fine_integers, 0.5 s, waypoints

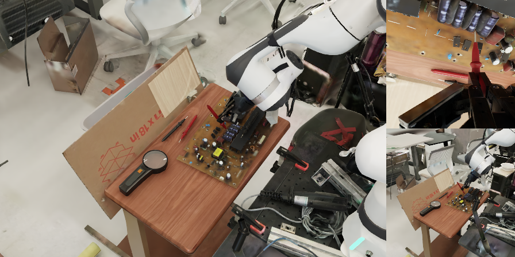R 553 -29 93, 44 30 -85, -56 83 0, 9. Camera -7 684 1165, 43 -45 -78, -72 -70 0
55337,-2939,9263,-7542,24838,2174,878

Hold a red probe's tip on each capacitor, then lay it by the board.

55105,-3219,8217,-7515,24879,2180,1
